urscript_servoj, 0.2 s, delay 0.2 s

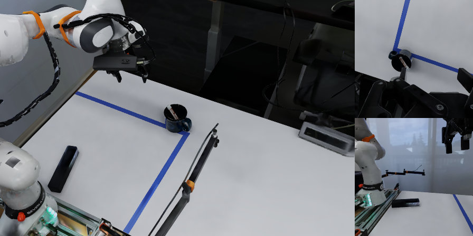R joints -2 -22 -15 -134 -10 121 -29, 450 -165 381, 13 -9 -99, -28 95 -12, 88. Camera -231 -663 1123, 60 29 -75, 43 -90 0
servoj([-0.0368, -0.3772, -0.2675, -2.3372, -0.1777, 2.1162, -0.5098])
rq_move(2)

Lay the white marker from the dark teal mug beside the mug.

servoj([0.0071, -0.1591, -0.3334, -2.2146, -0.0918, 2.1934, -0.7576])
